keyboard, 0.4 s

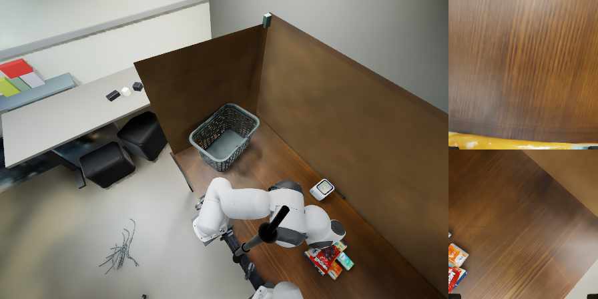R 600 780 -305, 0 100 0, -25 0 -97, 78. L 536 1162 77, 7 99 -15, 73 5 68, 78. Camera 1201, 0 85 52, 100 0 0

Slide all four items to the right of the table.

L> d41 s42 k1 l2
